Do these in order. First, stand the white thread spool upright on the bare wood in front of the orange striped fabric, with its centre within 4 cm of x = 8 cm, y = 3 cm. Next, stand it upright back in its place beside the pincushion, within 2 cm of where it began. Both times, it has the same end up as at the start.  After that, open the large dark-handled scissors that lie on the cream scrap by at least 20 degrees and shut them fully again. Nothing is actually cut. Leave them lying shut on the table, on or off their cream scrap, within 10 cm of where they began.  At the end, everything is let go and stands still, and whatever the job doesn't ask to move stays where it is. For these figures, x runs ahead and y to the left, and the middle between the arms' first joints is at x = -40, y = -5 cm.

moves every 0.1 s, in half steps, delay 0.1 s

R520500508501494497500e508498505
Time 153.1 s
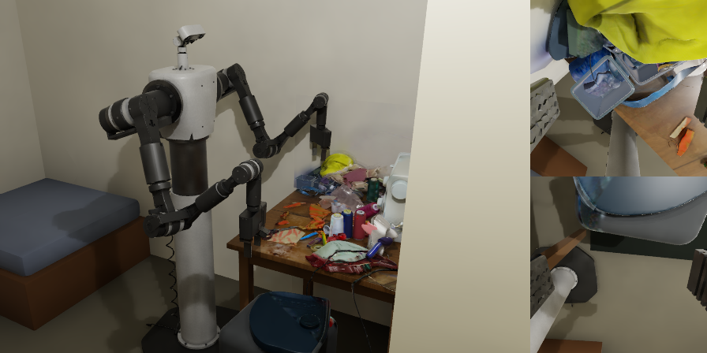C520 R488696600497600499465498406080e425675616 L564681804498600502538503407080e506668806

R573500535507478489500e536488523
R636498573511460479500e568476545
R687486614513444472500e594460563
R716468651513434465500e609444577
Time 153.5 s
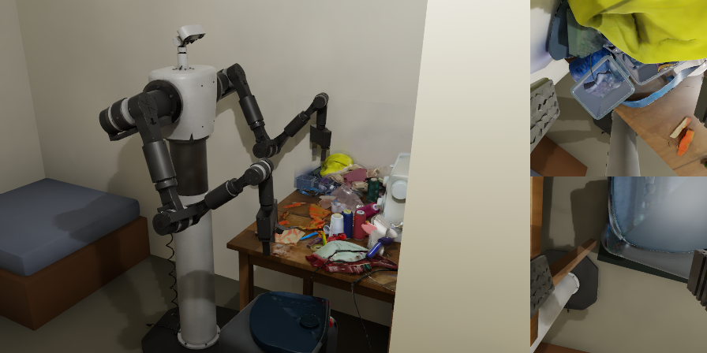C520 R512696612510599505491506401080e435670624 L564681804498600502538503407080e506668806

R720450681510430462500e612432582
R703436696505432462500e601424584
R667428688499440464500e586426577
R621436656498452471500e563436562
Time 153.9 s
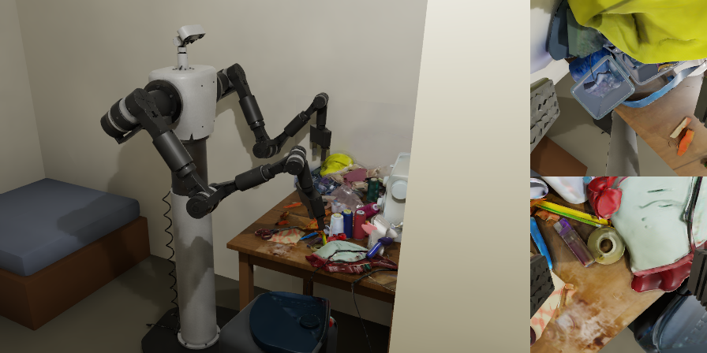C520 R554686648532593519540504408080e453659638 L564681804498600502538503407080e506668806

R570456602498470484500e541456540
R527480543498488494500e517480517
R505492513
hold
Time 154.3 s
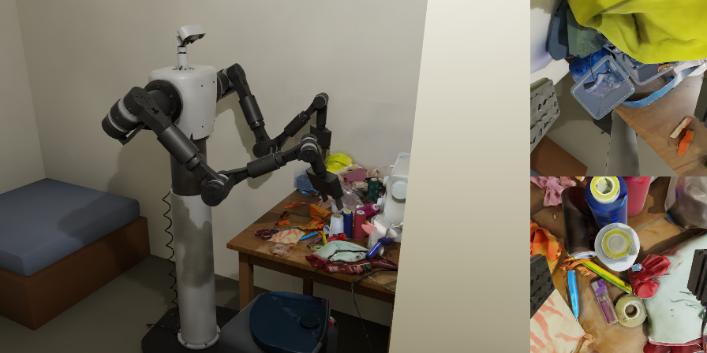C520 R563681661536590522552500414080e459653645 L564681804498600502538503407080e506668806

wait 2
R507510506
R512518508
R511522513
R513522512
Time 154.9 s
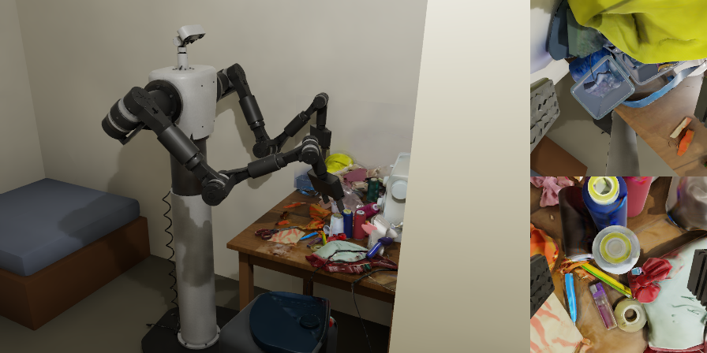C520 R564684662537590522552500414080e459652645 L564681804498600502538503407080e506668806

R507514508e502496489
R507514508e501496487
R510520505
R512524510
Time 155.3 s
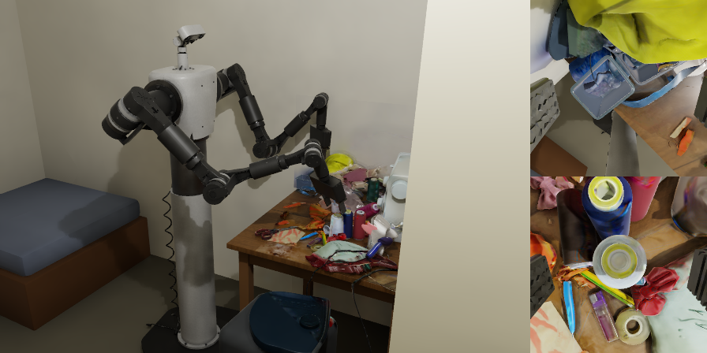C520 R566687664537590522552500415080e460652644 L564681804498600502538503407080e506668806

R511524513
R505524509
R501526504
R498530501e494504485
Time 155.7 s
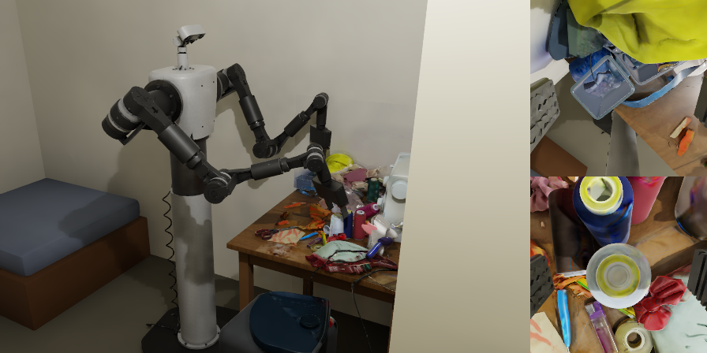C520 R569691665537590522552500415080e460652645 L564681804498600502538503407080e506668806

R498532501e494504483
R499532496
R498530501
R498528501
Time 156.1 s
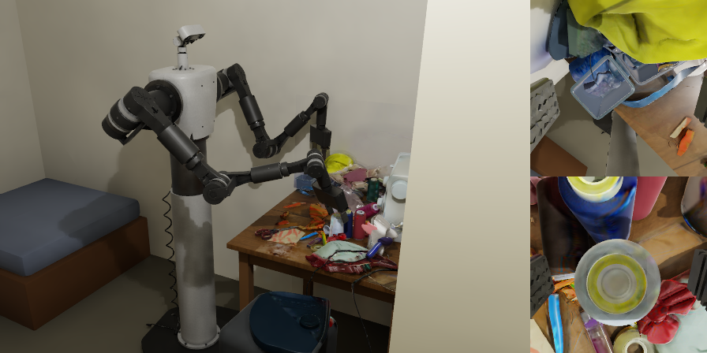C520 R569697666537590522552500415080e459653644 L564681804498600502538503407080e506668806

R498522501501500502493
R498516501501500502493
R498506501500500500460
R498502501500500500460
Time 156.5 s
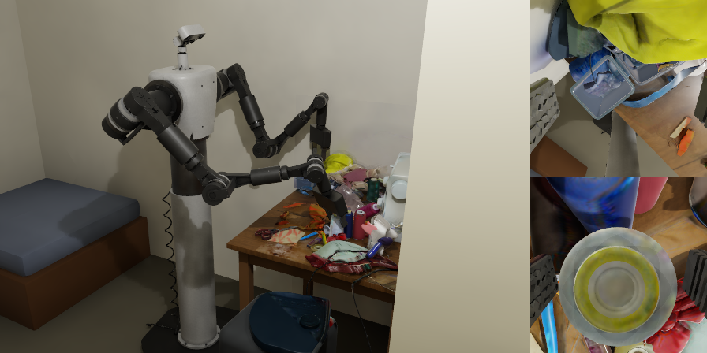C520 R569701666536590522552500415058e458653644 L564681804498600502538503407080e506668806

R500502500500500500476
R500500500500500500486
R498500501500500500486
R498502501500500500486
R500480500e506492487
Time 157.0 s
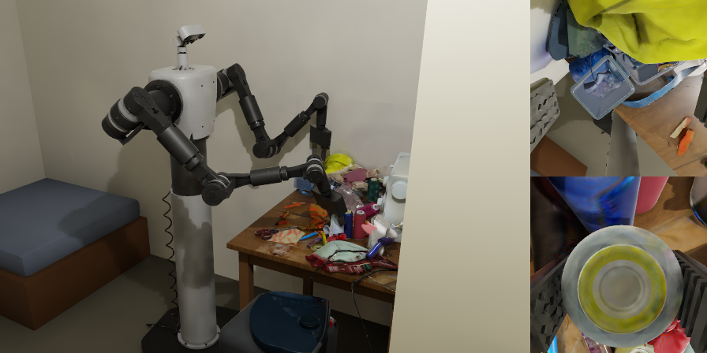C520 R569701666537590522552500415049e458653643 L564681804498600502538503407080e506668806

R500460500e510484486
R503436497
R504418499
R504412499
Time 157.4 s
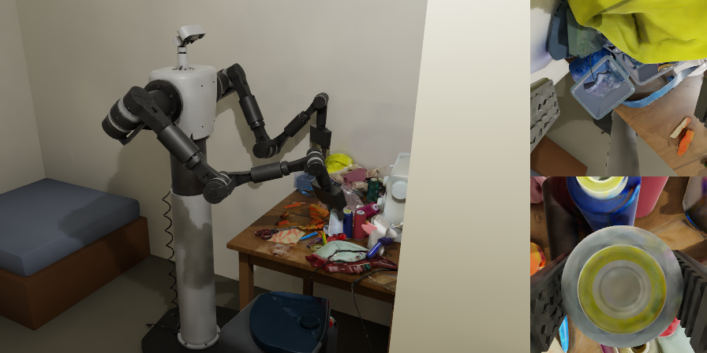C520 R568693666536591522552500415049e460651642 L564681804498600502538503407080e506668806

R504412500
R504412500
R504410500
R504446499
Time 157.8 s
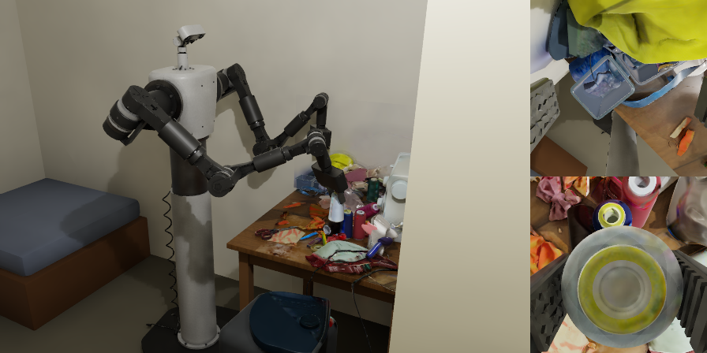C520 R568673666535591522552500415049e464645641 L564681804498600502538503407080e506668806

R504480500
hold
Re501496491
Re501496491
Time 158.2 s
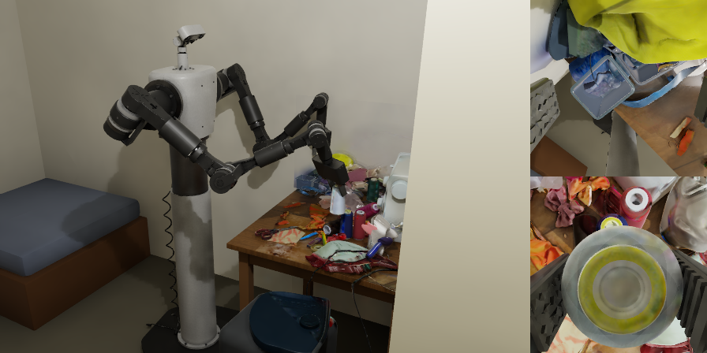C520 R568670666536590523552500415049e465643640 L564681804498600502538503407080e506668806

hold
hold
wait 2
R484520532499498503490e492514514
R442562613493498505490e468554552
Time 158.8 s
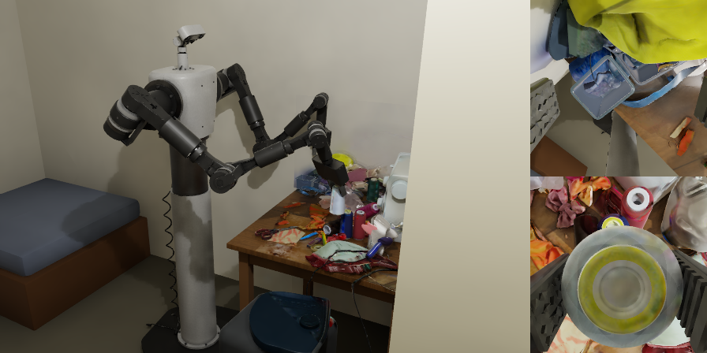C520 R568671667536591521552499414049e463646644 L564681804498600502538503407080e506668806

R391590707493498505490e438590598
R353582761500496500490e414602624
R350546747508496497490e411584618
R389516671509496497490e436550581
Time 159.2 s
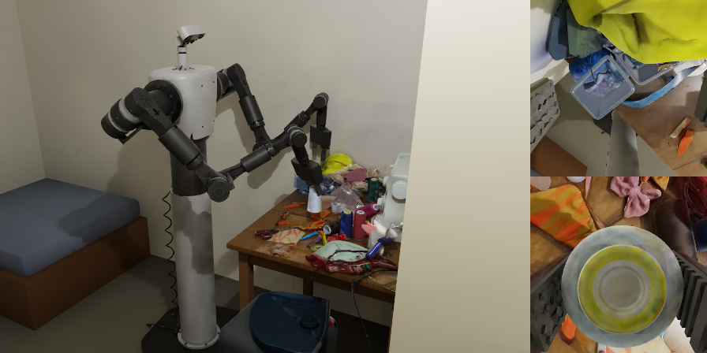C520 R542686712536591520551498414049e453659658 L564681804498600502538503407080e506668806

R450502578506496498490e471520536
R488502519
hold
hold
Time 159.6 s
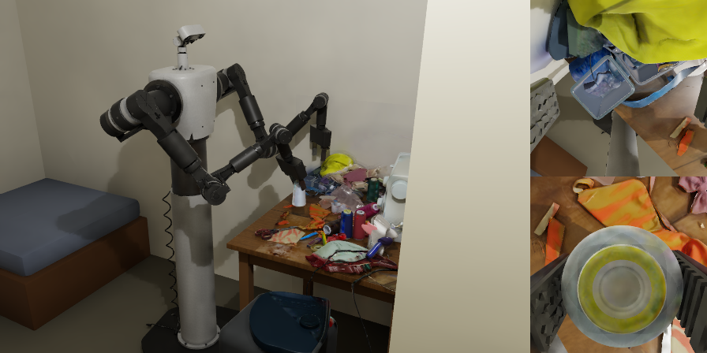C520 R536686721536591522553500415049e446664666 L564681804498600502538503407080e506668806

hold
R500512500
R500524500
R498530501e502502471
R498522501e510496464
R502522493
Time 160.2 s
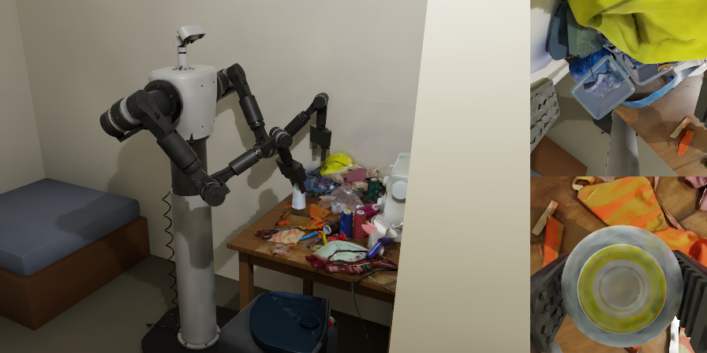C520 R536691722536591523552501415049e446665664 L564681804498600502538503407080e506668806

R501526497
R497530499
R497530499e503500473
R498530501e507496467
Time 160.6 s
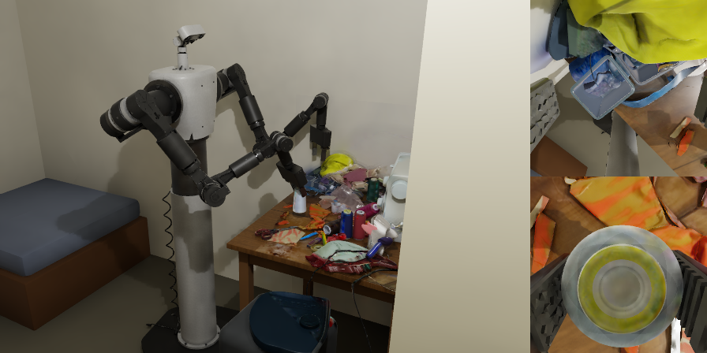C520 R536696722536590523552501415049e446665660 L564681804498600502538503407080e506668806

R502522493
R500516496
R500514500
R500512500e506494483
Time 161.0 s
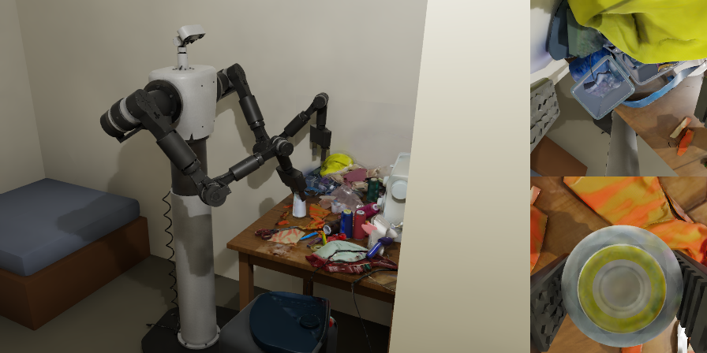C520 R536699722537590523552500415049e446665657 L564681804498600502538503407080e506668806

R500508500e511492479
R502504495497500499531
R500502496498500501531
R500500500500500500519
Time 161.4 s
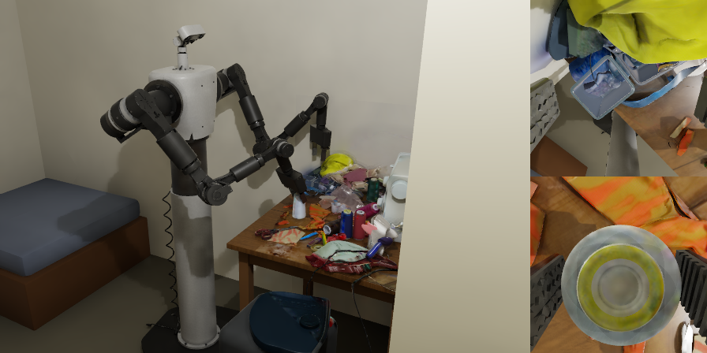C520 R536701722536590522552500415079e447664654 L564681804498600502538503407080e506668806

hold
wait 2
R500476500
R500450500
R502438499
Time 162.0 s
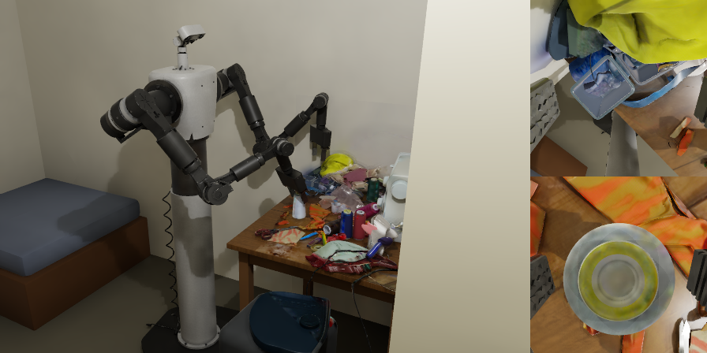C520 R535697722536591522553500415079e448663654 L564681804498600502538503407080e506668806

R503436501
R503462501e523478487
R503486501e514486486
R503498497
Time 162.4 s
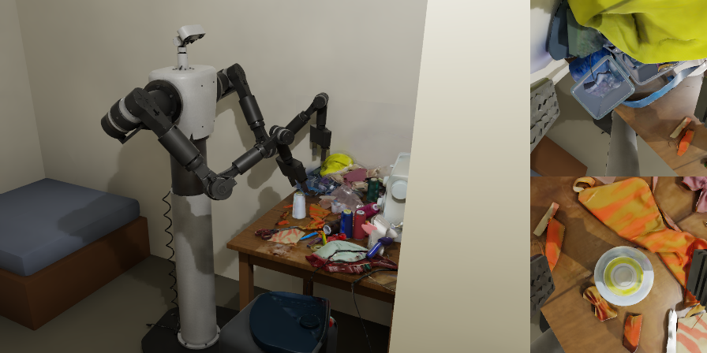C520 R536688722536590523552501415079e452660654 L564681804498600502538503407080e506668806

hold
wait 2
R500512500
R500524500
R498530501
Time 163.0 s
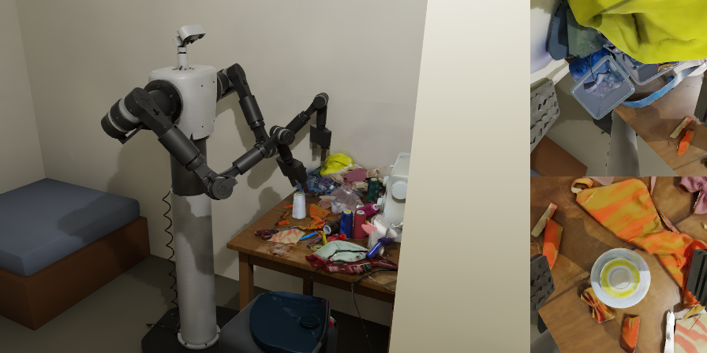C520 R537690722537590523552500415079e452660653 L564681804498600502538503407080e506668806

R497532499
R499520498e505496483
R500520500e506494481
R503524497
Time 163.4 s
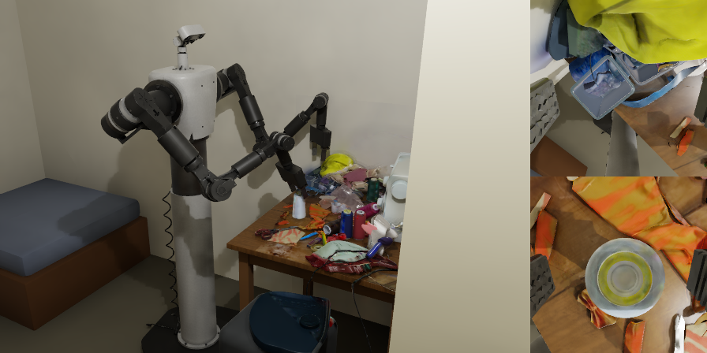C520 R536695722536590523552500415079e450661651 L564681804498600502538503407080e506668806

R499528498
R497530499
R497520499
R498512501501500502494e505496490
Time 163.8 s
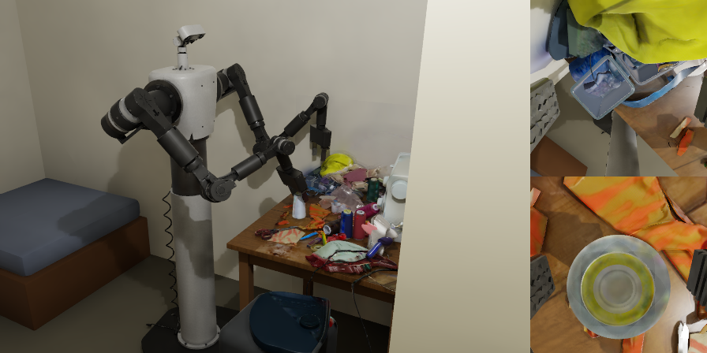C520 R536700722537590523552500415079e450661650 L564681804498600502538503407080e506668806

R500510500500500500494e506494487
R500508496497500499460
R499504498500500500460
R500500500500500500476
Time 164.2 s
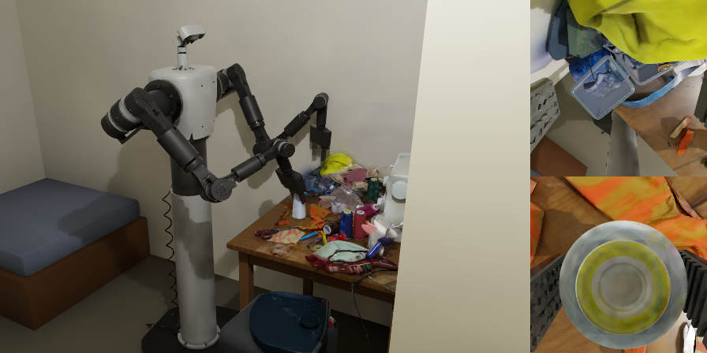C520 R536701722536590523552500415050e450661648 L564681804498600502538503407080e506668806

R500500500500500500486
R500500500500500500486
R502500499500500500486
R500480500
R500460500
R503436501
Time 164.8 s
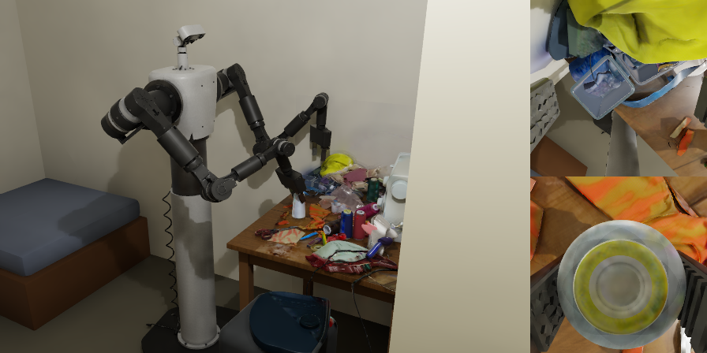C520 R535699721536591522553500415050e452660648 L564681804498600502538503407080e506668806

R503420501
R505412502
R505410502e538454494
R505410502e540450492
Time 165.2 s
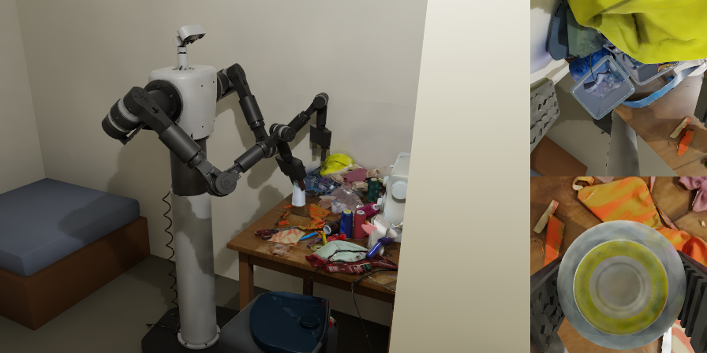C520 R535682722535591522552501415050e457654648 L564681804498600502538503407080e506668806

R506410498
R504446500
R505482502
hold
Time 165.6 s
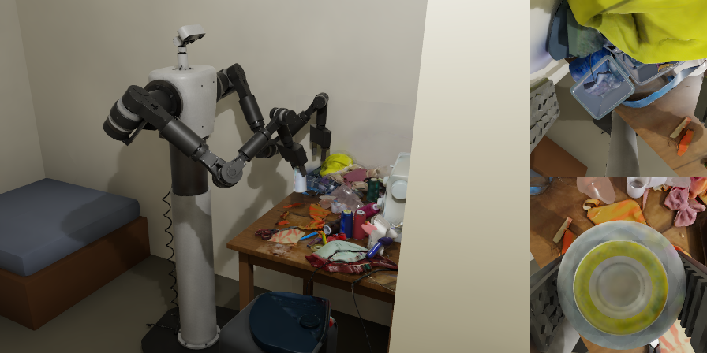C520 R536670722536591522553499415050e462647647 L564681804498600502538503407080e506668806

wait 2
R516504479e503496490
R559520423497498503490e508486463
R606532350496498506490e514472433
R631530294e514462410
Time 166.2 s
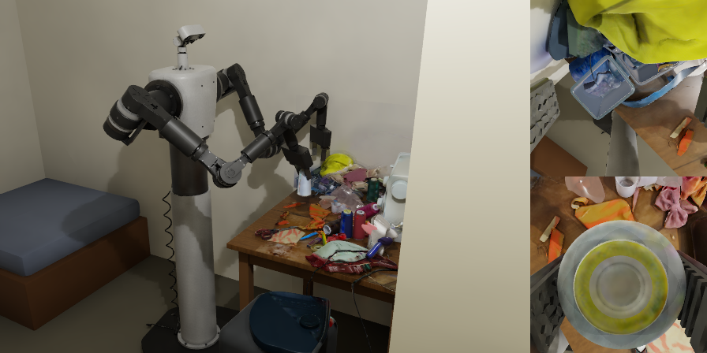C520 R547674708534591522555500417050e463645641 L564681804498600502538503407080e506668806

R627518272502506499490e510458405
R601506290503508497490e506460417
R560500356501508497490e503472444
R524498438e502486476
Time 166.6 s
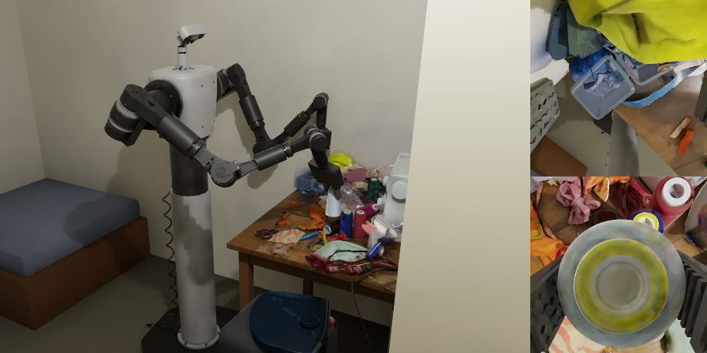C520 R568677668536591522552500415050e464639627 L564681804498600502538503407080e506668806

R505498485
hold
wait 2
R500512500
R502524499
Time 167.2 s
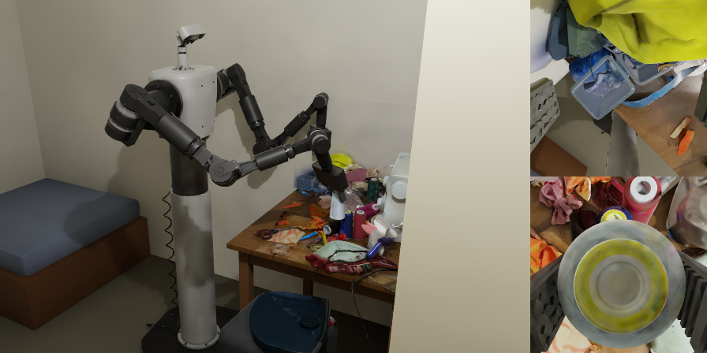C520 R569677667537590522552500414050e464638625 L564681804498600502538503407080e506668806

R500530500
R498524501
R498522501
R500526500
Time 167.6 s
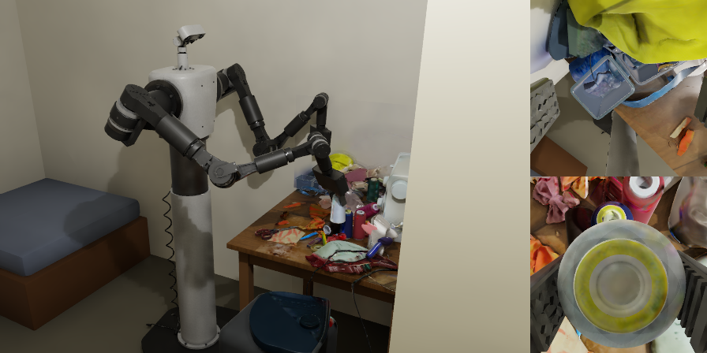C520 R569681667537590522552500414050e464639625 L564681804498600502538503407080e506668806

R498530501
R498530501
R498530501
R498530501
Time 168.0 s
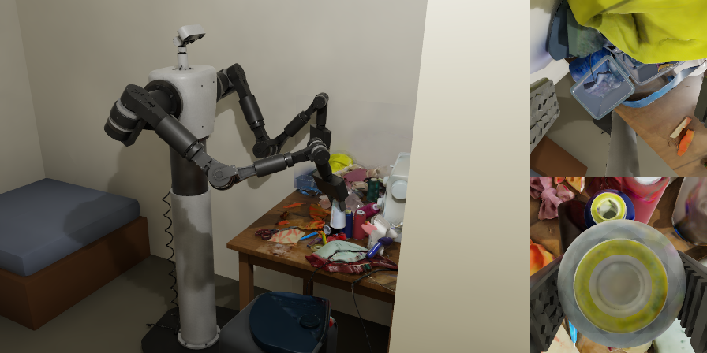C520 R569687667537590522552500414050e462641626 L564681804498600502538503407080e506668806

R498520501
R498520501
R500526500
R498530501
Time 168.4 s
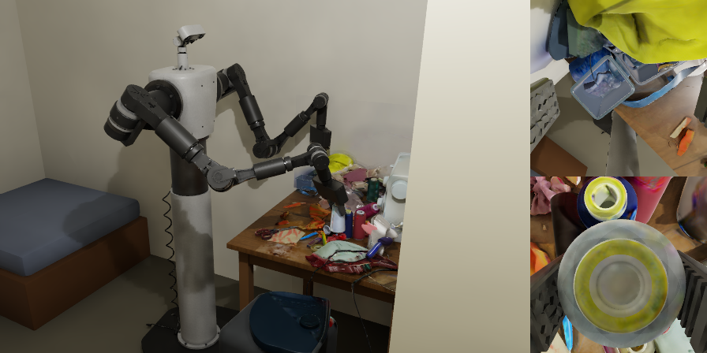C520 R569692667537590522552500414050e462643626 L564681804498600502538503407080e506668806

R498530501
R498530501
R498530501
R498524501
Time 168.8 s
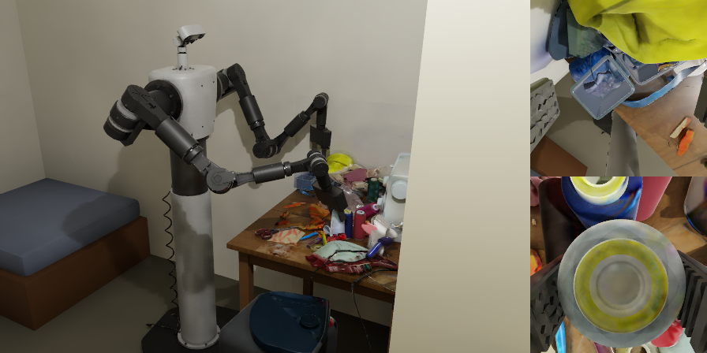C520 R569698666537590522552500414050e461645627 L564681804498600502538503407080e506668806

R498520501
R498512501
R500508500
R500504500500500500531
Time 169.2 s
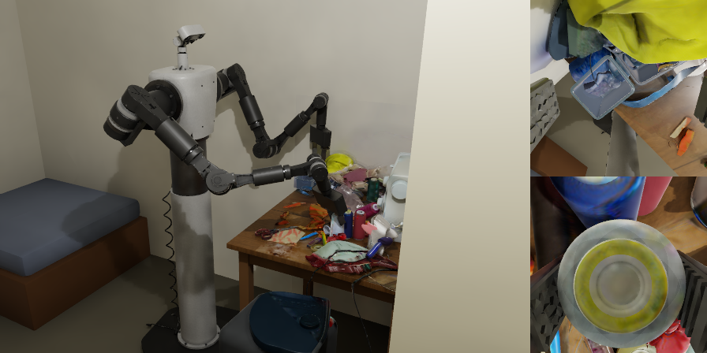C520 R569701666537590522552500414050e460646627 L564681804498600502538503407080e506668806

R499502503500500500531
R501500502500500500519
hold
hold
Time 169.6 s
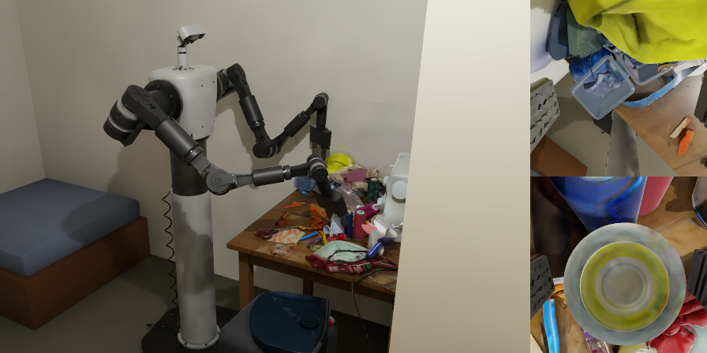C520 R569701667536590522552500414079e460646627 L564681804498600502538503407080e506668806

hold
R500456500
R499414498
R506394498
R506394498
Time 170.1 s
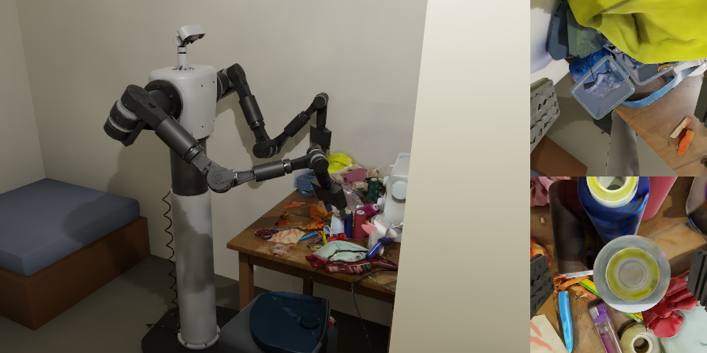C520 R568689667535591522552500415079e462642626 L564681804498600502538503407080e506668806

R504436499
R504478499
hold
hold
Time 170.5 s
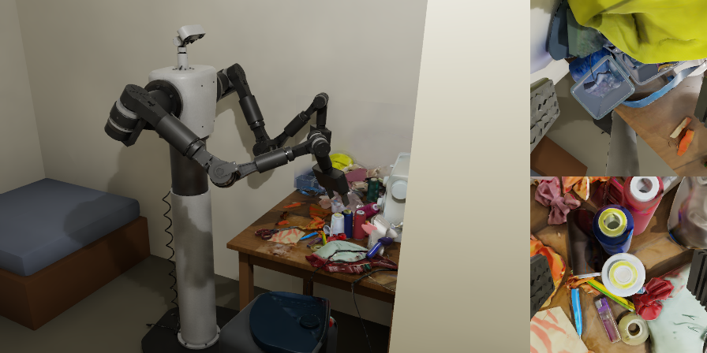C520 R569679667537590522552500415079e463639625 L564681804498600502538503407080e506668806

hold
R486508503499498503500e497506499
R451532512495498510500e485524493
R402562523492498518500e468544488
R356584532486494525500e451564482
R320596532483492528500e439572480
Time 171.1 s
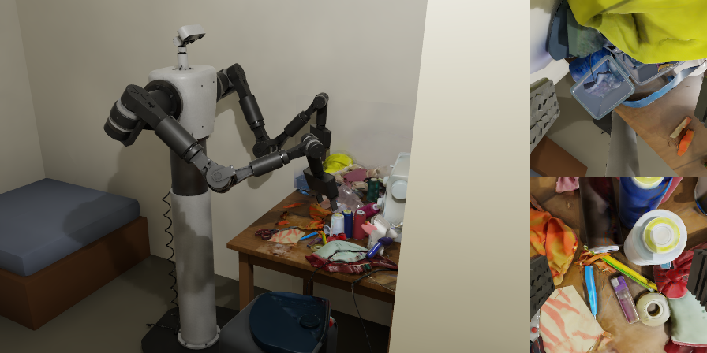C520 R554688670527594518553501415079e459644623 L564681804498600502538503407080e506668806

R299594534481492528500e430574479
R293584528480492527500e429570481
R308566522483492523500e432560484
R343548513487494517500e445544489
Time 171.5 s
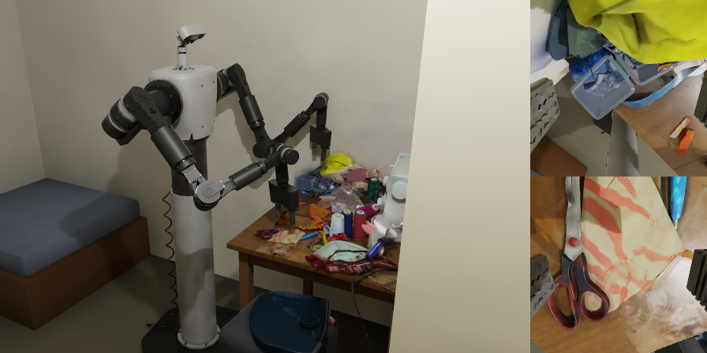C520 R509706677505600504557500418079e446658620 L564681804498600502538503407080e506668806

R402528506492496512500e465526492
R463512503495498504500e487510499
R494504500
hold
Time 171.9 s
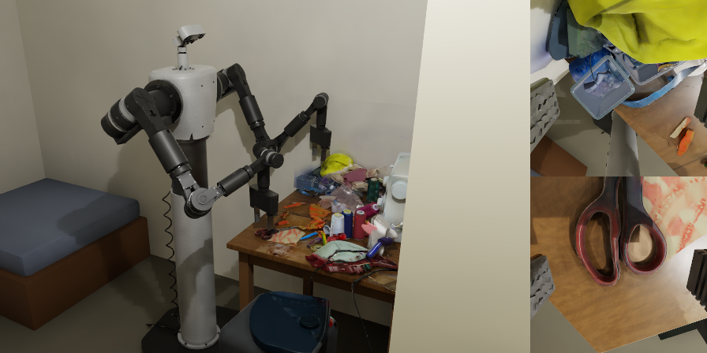C520 R497710678500600500558500419079e440663618 L564681804498600502538503407080e506668806

hold
hold
R500506500502498499460
R500510500503498501460
R499510498501500502464
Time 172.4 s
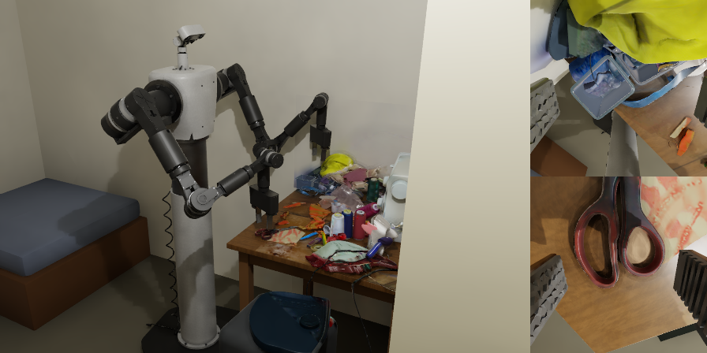C520 R497711678501600501559500419045e440663618 L564681804498600502538503407080e506668806

R500510500498500501482
R498510501500498500492
R498508501
R500506500
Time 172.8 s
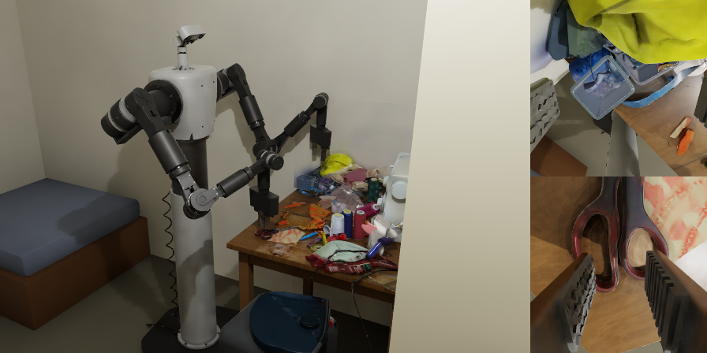C520 R497712678501600501559500419029e439664618 L564681804498600502538503407080e506668806

R499506498
R499506498
R500506500
R500506500
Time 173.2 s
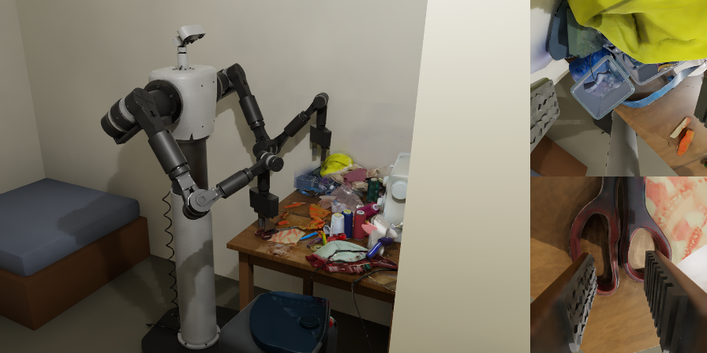C520 R497713678500600501559500419028e439664618 L564681804498600502538503407080e506668806

R498506501
R498506501
R500506500
R500506500
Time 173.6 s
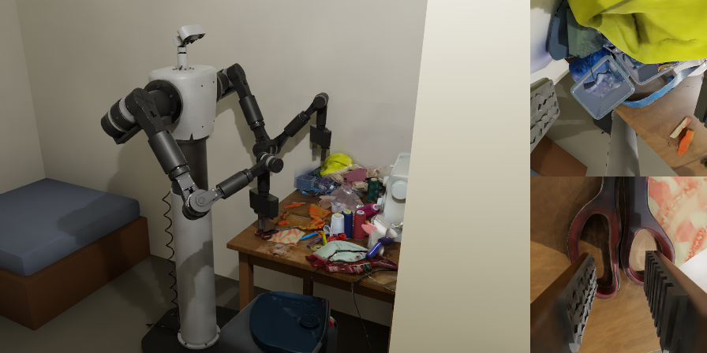C520 R497714678500600501559500420028e439664618 L564681804498600502538503407080e506668806

R500504500
R499504498
R499506498
R500506500
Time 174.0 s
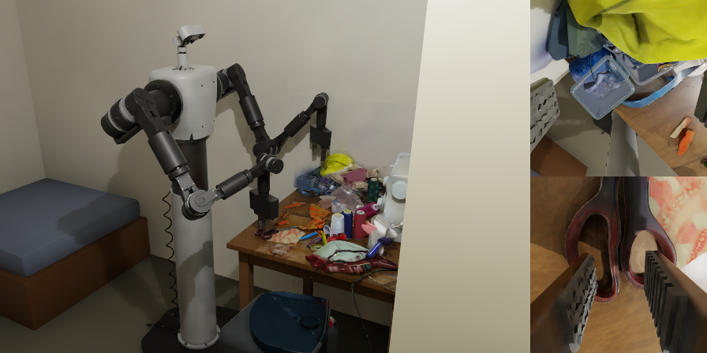C520 R497715678501600501559500420028e438665618 L564681804498600502538503407080e506668806

R500504500
hold
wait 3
R498504501
R498506501
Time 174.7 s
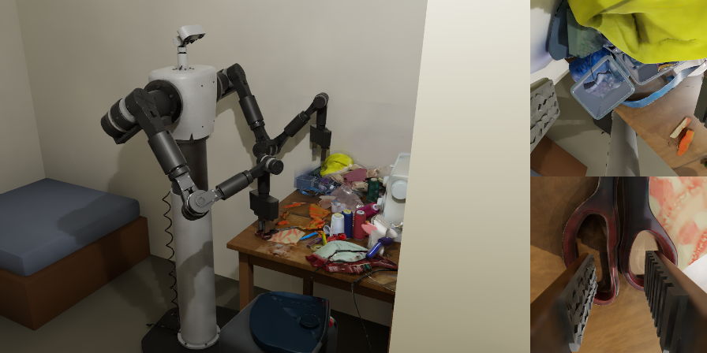C520 R497716678500600501559500420028e438665618 L564681804498600502538503407080e506668806

R497508499
R497506499
R498506501
R500506500
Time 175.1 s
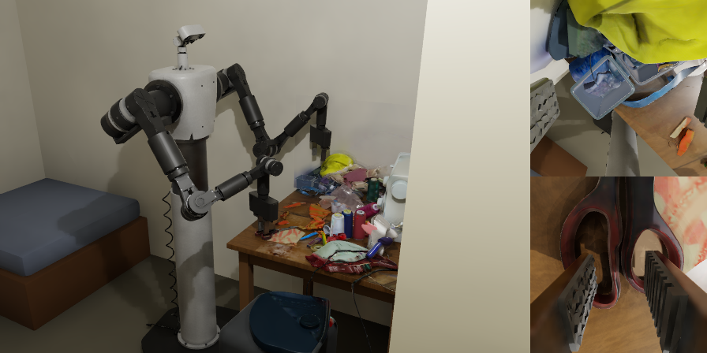C520 R496717678500600501559500420028e437665618 L564681804498600502538503407080e506668806

R500506500
R500504500
R500504500
R500506500
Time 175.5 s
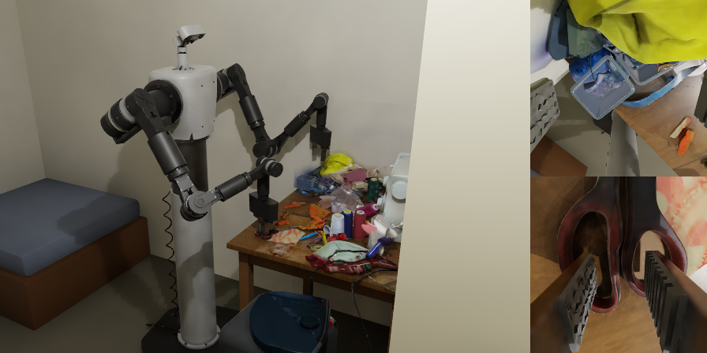C520 R497718678500600501559500420028e437666618 L564681804498600502538503407080e506668806

R500506500
R500504500
R500504500
R500506500
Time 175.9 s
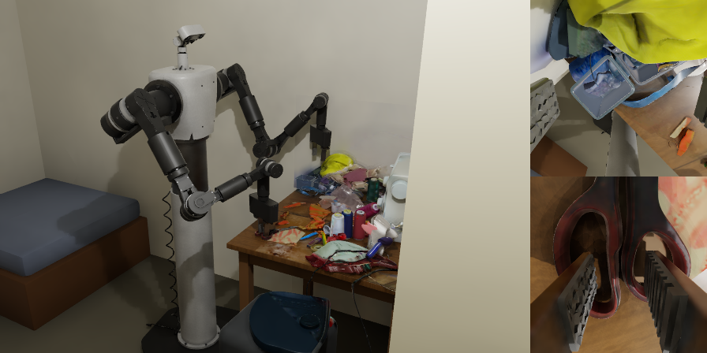C520 R497719678500600501559500420028e437666618 L564681804498600502538503407080e506668806

R499504498
hold
hold
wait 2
R503500501500498500513
